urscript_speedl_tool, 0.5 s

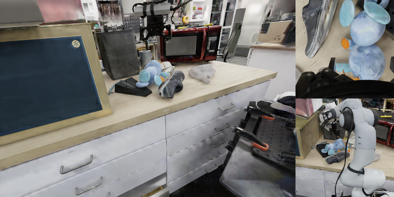R 36 77 642, 0 99 12, -96 -3 26, 88. Camera 283, -4 48 88, 100 9 0

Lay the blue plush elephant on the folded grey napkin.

speedl(in_tool([0.003, 0.037, 0.033, 0.00, -0.01, 0.00]), a=5)
rq_move(0)
